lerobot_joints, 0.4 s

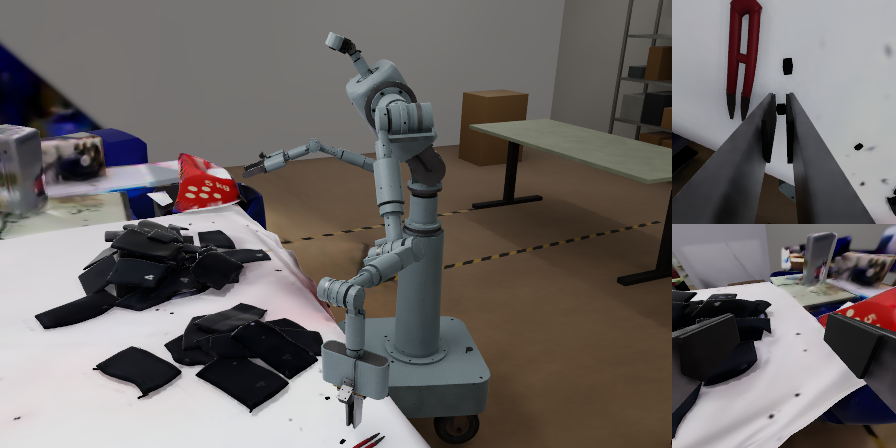R joints 117 -72 -78 -115 25 39 -4, 641 -425 259, 94 1 -34, 0 -100 -1, 88. L joints -121 -55 41 -67 -25 93 -2, 303 932 39, 0 0 -100, 82 -57 0, 9. Base. Head 0 66. Camera 409 2031 912, -6 -94 -34, -100 6 0
{"right_j1.pos": 116.7, "right_j2.pos": -71.8, "right_j3.pos": -78.5, "right_j4.pos": -114.7, "right_j5.pos": 24.8, "right_j6.pos": 39.4, "right_j7.pos": -3.9, "right_grip.pos": 100, "left_j1.pos": -120.9, "left_j2.pos": -54.5, "left_j3.pos": 40.7, "left_j4.pos": -67.2, "left_j5.pos": -25.1, "left_j6.pos": 92.9, "left_j7.pos": -2.4, "left_grip.pos": 10, "forward.pos": 0.0, "left.pos": 0.0, "turn_left.pos": 0.0, "pan.pos": 0.0, "tilt.pos": 66.0}

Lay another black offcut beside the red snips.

{"right_j1.pos": 116.7, "right_j2.pos": -71.8, "right_j3.pos": -78.5, "right_j4.pos": -114.7, "right_j5.pos": 24.8, "right_j6.pos": 39.4, "right_j7.pos": -3.9, "right_grip.pos": 99, "left_j1.pos": -121.1, "left_j2.pos": -54.6, "left_j3.pos": 41.0, "left_j4.pos": -65.8, "left_j5.pos": -25.2, "left_j6.pos": 91.3, "left_j7.pos": -2.2, "left_grip.pos": 0, "forward.pos": 0.0, "left.pos": 0.0, "turn_left.pos": 0.0, "pan.pos": 0.0, "tilt.pos": 65.9}
